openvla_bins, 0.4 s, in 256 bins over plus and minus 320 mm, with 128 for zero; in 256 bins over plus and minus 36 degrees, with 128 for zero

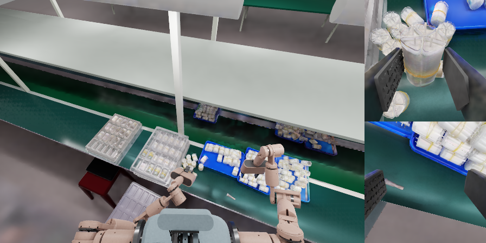R 452 369 1177, 4 64 77, 100 0 -5, 82. L 54 357 1265, 34 -3 94, 89 33 -31, 40. Camera 1343, -3 -63 -77

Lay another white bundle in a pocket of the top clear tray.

128 128 128 128 128 128 255 135 99 120 78 108 138 91
